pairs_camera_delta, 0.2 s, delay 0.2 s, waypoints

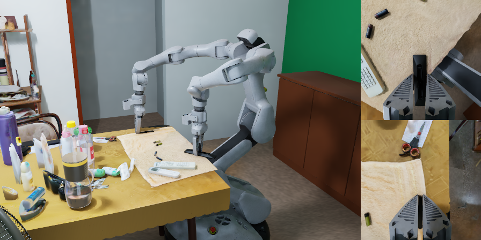R -271 70 2156, -8 95 31, -36 -32 88, 11. L 96 172 1878, -1 94 34, 49 -30 82, 42. Camera 827, 0 -94 -34

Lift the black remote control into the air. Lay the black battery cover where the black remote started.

R: position x=+0 y=+0 z=-1 rotation rx=-0.2 ry=+0.1 rz=+0.1 grip=-11 | L: position x=+0 y=+0 z=+0 grip=-4
